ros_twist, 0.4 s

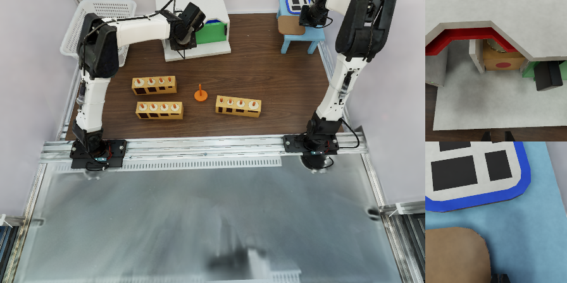R 526 -456 110, 56 -13 -82, -20 -98 2, 0. L 442 84 97, 66 11 -74, 14 -99 -2, 10. Camera -291 -23 746, 39 -1 -92, -3 -100 0

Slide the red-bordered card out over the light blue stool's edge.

right_twist: {linear: {x: -0.001, y: 0.000, z: 0.000}, angular: {x: 0.00, y: 0.00, z: 0.00}}
right_gripper: {position: 0.000}
left_twist: {linear: {x: 0.000, y: 0.000, z: 0.000}, angular: {x: 0.00, y: 0.00, z: 0.00}}
left_gripper: {position: 0.009}
